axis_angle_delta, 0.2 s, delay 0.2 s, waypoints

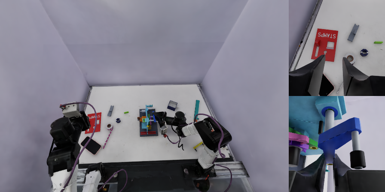R 347 -44 135, 24 97 -7, 25 0 97, 13. L 240 359 323, 91 20 -36, 21 -98 0, 32. Camera -55 41 878, 62 -2 -79, -4 -100 0

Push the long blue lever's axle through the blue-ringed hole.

right position: 0.0 1.2 0.0; rotation: 0.30 0.93 -0.21 0.7; gripper: 0.0
left position: 0.0 0.0 0.0; rotation: -0.28 0.95 0.09 0.8; gripper: 3.3
